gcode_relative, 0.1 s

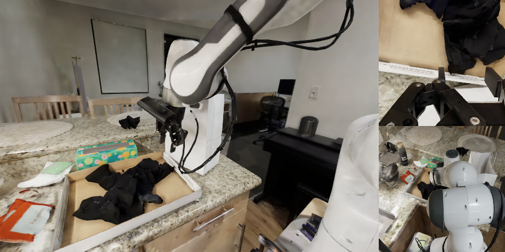R 480 178 161, 24 5 -97, 95 21 24, 56. Camera 21 425 401, 76 -57 -30, -59 -81 4

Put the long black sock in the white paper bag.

G91 G1 X5.8 Y-4.0 Z-12.8 A0.0 B0.1 C-0.9 S55.5
